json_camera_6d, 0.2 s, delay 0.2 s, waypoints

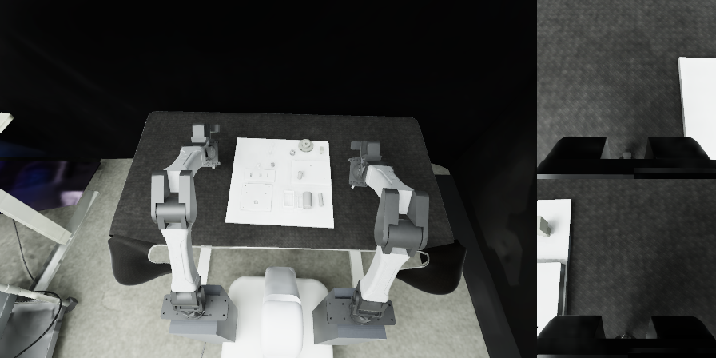R 319 18 1086, 6 -1 100, 99 9 -6, 10. L -217 -56 1143, 2 -7 100, 100 1 -2, 7. Camera 969, -1 -52 -85
{"right": {"position": [0.319, 0.018, 1.086], "rotation": [0.085, -0.996, -0.016, 0.995, 0.086, -0.057], "gripper": 0.010}, "left": {"position": [-0.217, -0.056, 1.143], "rotation": [0.004, -0.998, -0.068, 1.000, 0.006, -0.024], "gripper": 0.007}}

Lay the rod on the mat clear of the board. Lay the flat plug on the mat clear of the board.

{"right": {"position": [0.326, 0.025, 1.083], "rotation": [0.092, -0.995, -0.032, 0.994, 0.094, -0.064], "gripper": 0.000}, "left": {"position": [-0.217, -0.056, 1.143], "rotation": [0.004, -0.998, -0.068, 1.000, 0.006, -0.024], "gripper": 0.000}}
